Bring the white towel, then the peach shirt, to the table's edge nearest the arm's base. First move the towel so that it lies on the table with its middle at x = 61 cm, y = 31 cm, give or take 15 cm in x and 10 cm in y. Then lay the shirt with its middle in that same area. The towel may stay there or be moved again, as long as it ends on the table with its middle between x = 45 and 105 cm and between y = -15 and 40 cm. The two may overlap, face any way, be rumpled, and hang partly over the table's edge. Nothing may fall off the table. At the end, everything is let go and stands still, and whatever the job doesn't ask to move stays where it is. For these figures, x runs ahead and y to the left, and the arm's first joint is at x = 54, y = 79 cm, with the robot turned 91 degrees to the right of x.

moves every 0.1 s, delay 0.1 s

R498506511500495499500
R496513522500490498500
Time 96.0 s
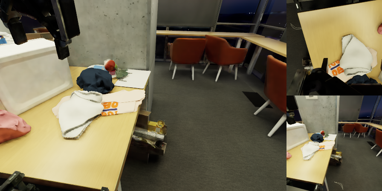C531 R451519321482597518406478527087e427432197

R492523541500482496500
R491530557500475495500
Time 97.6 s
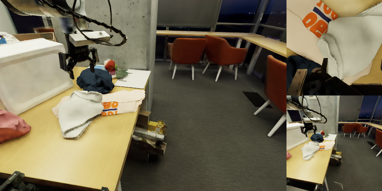C531 R437569398497600501446499416087e431466283

R496545549499477495500
R498537538500484497500
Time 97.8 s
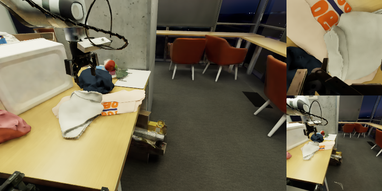C531 R436575403498600500454499411087e431473287

R500521526500491498500
R501508516500494499500
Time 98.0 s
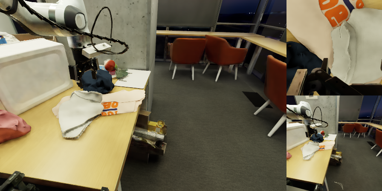C531 R436581407499600500458500409087e430481291

R502498510499496499500
R501494505499497499500
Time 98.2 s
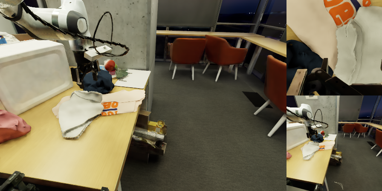C531 R436582408499600500459500409087e430484292

R501494503
R501496502
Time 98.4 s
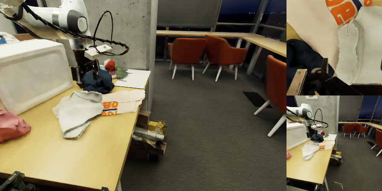C531 R436581409500600500460500408087e430484292

hold
hold
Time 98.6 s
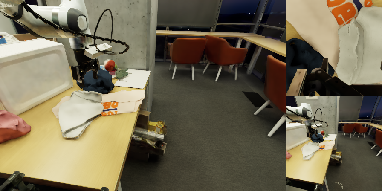C531 R436580409500600500461500408087e430485292

hold
hold
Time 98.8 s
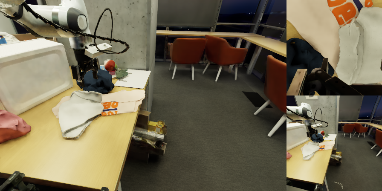C531 R436580409500600499461500408087e430485293

hold
hold
